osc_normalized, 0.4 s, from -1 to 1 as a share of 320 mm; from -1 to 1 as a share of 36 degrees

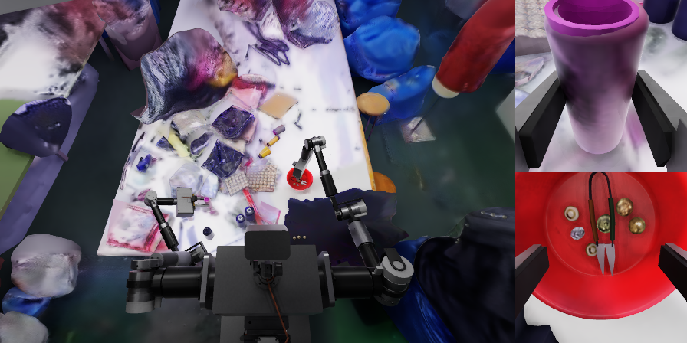R 629 -209 98, 1 0 -100, 87 -50 0, 60. L 466 317 77, 16 -88 -45, -98 -18 -1, 32. Camera -114 12 1415, 50 1 -87, 0 -100 -2

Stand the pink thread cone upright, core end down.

[0.000, 0.000, 0.000, 0.000, 0.000, 0.000, -0.47, 0.001, -0.002, -0.044, 0.005, -0.003, 0.000, 1.00]
